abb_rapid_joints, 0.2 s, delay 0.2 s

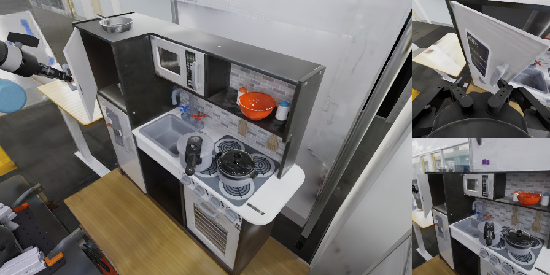R joints -164 -101 138 -175 -89 -1, 427 264 258, 71 22 -67, 30 -96 0, 85. Camera 142 -620 628, 60 48 -64, 63 -78 0
MoveAbsJ [-164.2,-100.7,137.8,-174.6,-88.9,-1.0], vmax, fine, tool0;
g_MoveTo 84.9;

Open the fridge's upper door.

MoveAbsJ [-157.2,-99.4,136.4,-174.3,-97.7,7.2], vmax, fine, tool0;
